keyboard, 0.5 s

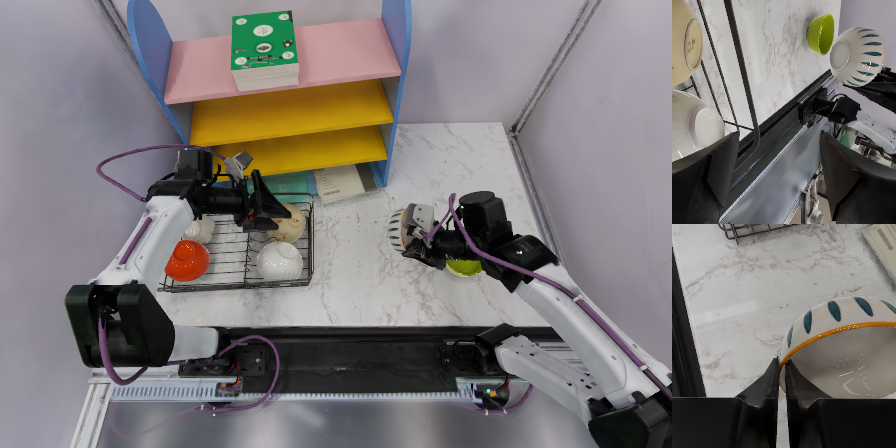R 135 666 308, -79 54 28, 27 -10 96, 5. L -149 643 385, 80 53 28, 57 -82 -7, 67. Camera 859, -3 87 50, 100 3 0

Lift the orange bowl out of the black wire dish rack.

R> d64 f19 k1 e1 l21 x5 L> a60 f12 s4 e3 j20 x1
